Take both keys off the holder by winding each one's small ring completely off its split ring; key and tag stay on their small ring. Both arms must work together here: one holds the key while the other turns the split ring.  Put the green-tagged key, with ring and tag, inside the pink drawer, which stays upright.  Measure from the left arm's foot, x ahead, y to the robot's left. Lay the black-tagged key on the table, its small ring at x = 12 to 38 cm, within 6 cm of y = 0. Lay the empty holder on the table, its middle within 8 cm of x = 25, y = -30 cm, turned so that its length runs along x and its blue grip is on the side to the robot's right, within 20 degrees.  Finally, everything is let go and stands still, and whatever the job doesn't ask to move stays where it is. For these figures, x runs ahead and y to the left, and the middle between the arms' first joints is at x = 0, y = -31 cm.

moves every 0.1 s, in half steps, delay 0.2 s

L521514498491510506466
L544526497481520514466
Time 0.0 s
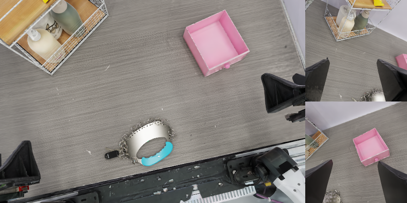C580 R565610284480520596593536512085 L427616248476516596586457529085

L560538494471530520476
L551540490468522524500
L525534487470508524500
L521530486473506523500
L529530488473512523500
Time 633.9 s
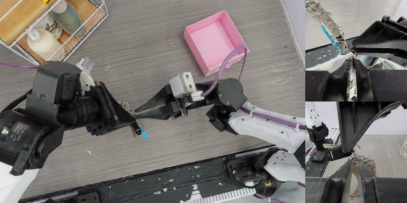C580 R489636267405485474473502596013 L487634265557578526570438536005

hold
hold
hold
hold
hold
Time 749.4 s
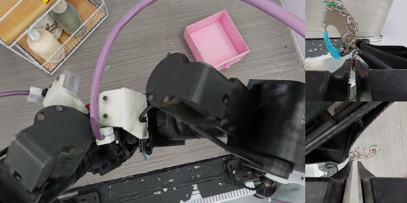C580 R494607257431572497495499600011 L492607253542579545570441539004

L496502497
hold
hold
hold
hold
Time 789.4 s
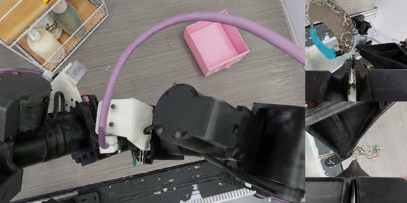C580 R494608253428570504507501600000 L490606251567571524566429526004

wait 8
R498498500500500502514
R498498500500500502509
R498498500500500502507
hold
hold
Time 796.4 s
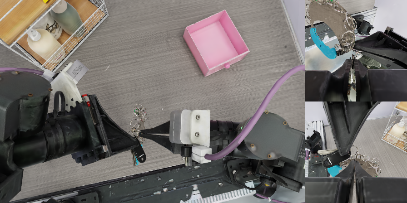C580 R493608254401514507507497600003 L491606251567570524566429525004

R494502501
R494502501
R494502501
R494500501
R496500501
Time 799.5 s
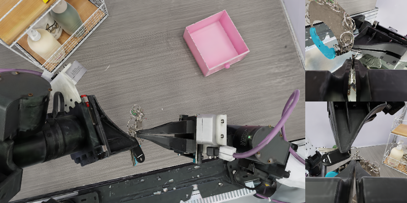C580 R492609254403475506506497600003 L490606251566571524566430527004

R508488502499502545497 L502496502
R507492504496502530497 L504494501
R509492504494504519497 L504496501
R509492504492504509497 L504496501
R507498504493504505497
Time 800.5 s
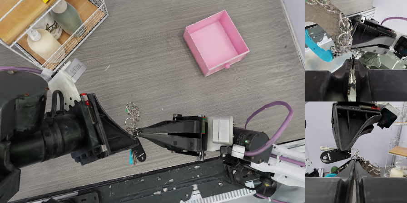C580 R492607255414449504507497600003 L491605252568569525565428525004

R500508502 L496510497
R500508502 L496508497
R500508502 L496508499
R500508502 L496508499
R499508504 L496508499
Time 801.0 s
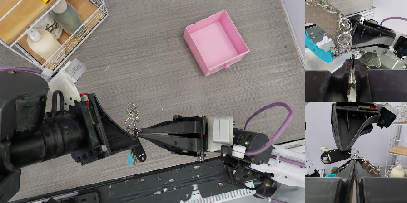C580 R492607254415448506507499600003 L491605252568569524565428524004

R499506504 L496508499
R497506504 L496508499
R497506504 L496508499
R497506504 L496506499
R497504504 L496506499
L498504500
L498504500
hold
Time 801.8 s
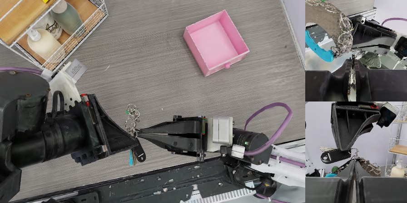C580 R492608254414449506507499600003 L491605252567570525565429525004

hold
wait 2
R500498500500500500514
R500498500500500500506
R500498500500500500505
R501494494 L503496505
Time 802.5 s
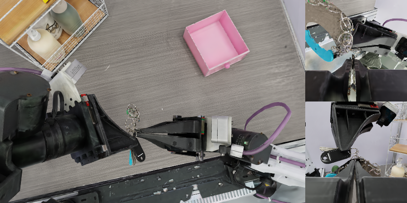C580 R492609255414450507508500600008 L490606251566571524566430526004

R503492495 L503494507
R503492495 L503494507
R503492495 L505494507
R502492492504498493500 L505494505
R504492493501498484500 L505496505
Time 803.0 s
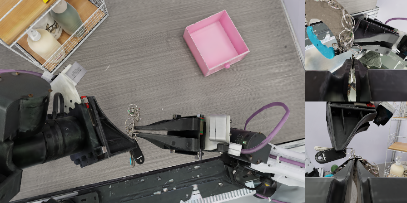C580 R492609255413451508509501600009 L490606251566572523566430527004

R504492493499498473500 L503496507
R499494496499498465500 L501498506
R492500498497500456500 L499500504
R489510502497500448500
R489520502494500441500
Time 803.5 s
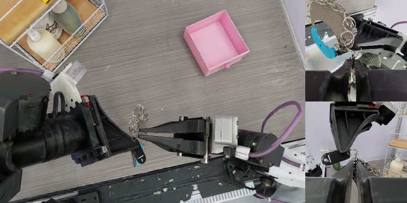C580 R494606254409458508508501600009 L491605251567570523565429526004

R490526500495500438500 L497502504
R492528498493500435500 L498502502
R496530497493500435500 L498502502
R500528500493500437500
R500530498493500437500
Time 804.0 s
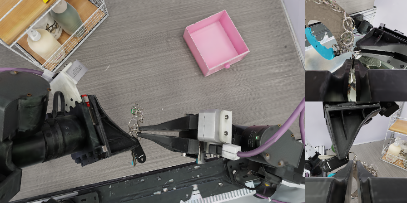C580 R493605255402483510510501599009 L491605251567570524565429525004

R499532496491500437500
R501532494492502439500
R503528495494502443500
R506524493495500446500
R508518493496500452500
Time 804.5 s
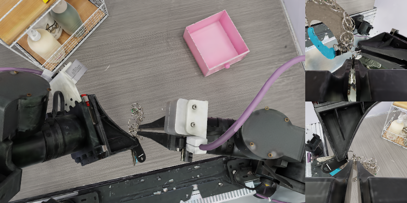C580 R493605255403520511512502599009 L491606252567570524565429525004

R508514493495498456500
R508512491498498471500
R506510491500498482500
R506508491502498490500
R500496492
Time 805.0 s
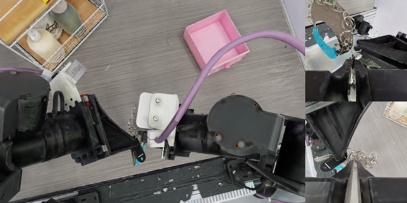C580 R493607256411545511514503599009 L490606252567570524566429525004

R493488494
R491484494504496503500
R489484494503496505500
R493488496
R494494499
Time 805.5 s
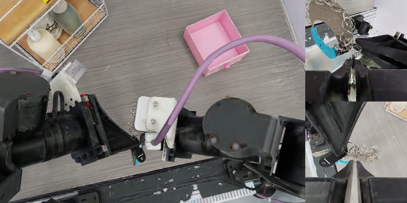C580 R495609255413548511514502599009 L490606252567570524566429525004

R496496501
R496496501
R496494501
R498494502
R498494502
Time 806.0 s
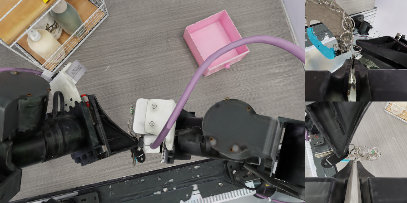C580 R494608254413548511513501599009 L490606251567570524566429526004

R498494502
R498496502
R498496502
hold
hold
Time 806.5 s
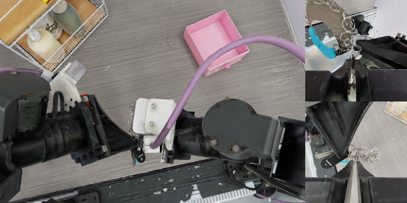C580 R494608255413547511513501599009 L490606251567570524566429526004

hold
hold
hold
hold
hold
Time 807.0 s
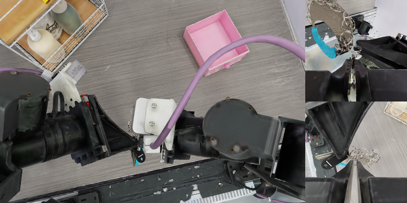C580 R494607255412547511513501599009 L490606251567570524566429526004

hold
hold
hold
hold
hold
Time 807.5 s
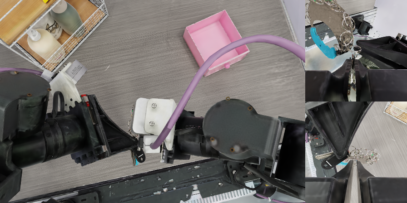C580 R494607255412547511513501599009 L490606251567570524566429526004

hold
hold
hold
hold
hold
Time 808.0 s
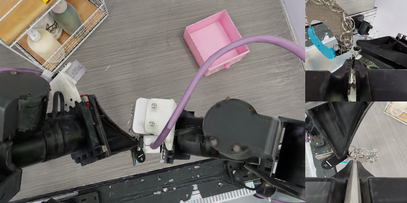C580 R494607255412547511513501599009 L490606251567570524566429526004

hold
hold
hold
hold
hold
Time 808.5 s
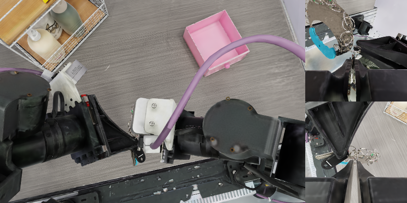C580 R494607255412547511513501599009 L490606251567570524566429526004

hold
hold
hold
hold
hold
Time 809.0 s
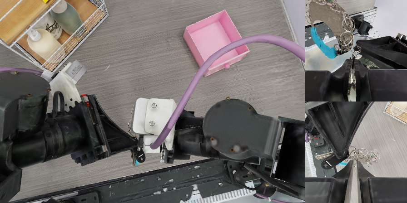C580 R494607255412547511513501599009 L490606251567570524566429526004

hold
hold
hold
hold
hold
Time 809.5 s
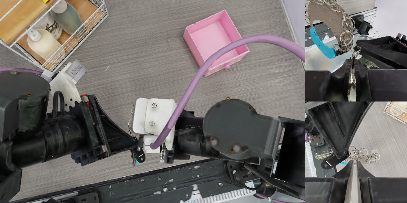C580 R494607255412547511513501599009 L490606251567570524566429526004

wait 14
R500500500498500491500
R500500502497498483500
R500500502495498474500
R504510501495498466500
R509518498495498458500
R509516498495498456500
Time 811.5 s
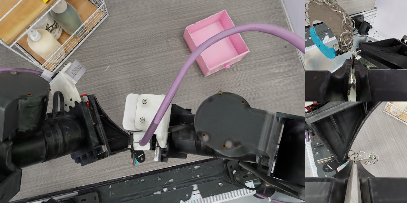C580 R492605255415551510513501599009 L490606251567571524566429526004

R509516496497498456500
R509518494497496456500
R516526491497498456500
R520528492495498458500
R522530492497498467500
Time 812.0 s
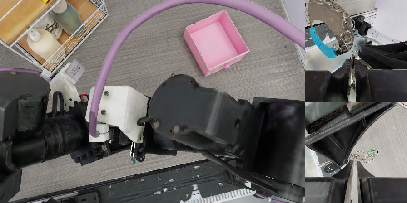C580 R490603256427567508512501599009 L490606252566571525566430526004

R526530491496498472500
R526528491498498479500
R524526491498498481500
R518522494499498485500
R513518495499498487500
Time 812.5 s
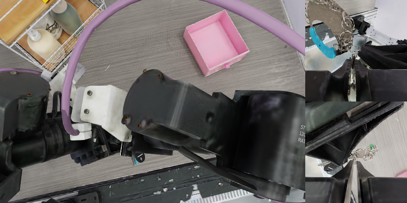C580 R491604256434575507512501599009 L490606251566571524566429526004

R509514494500498492500
R505510495
R503502496
hold
hold
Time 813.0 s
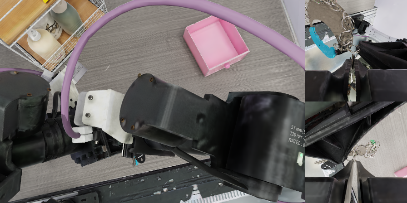C580 R493607255439579506511501599009 L490606251567570524565429526004

hold
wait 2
R500496500
R500492500
R500490500
R500492500
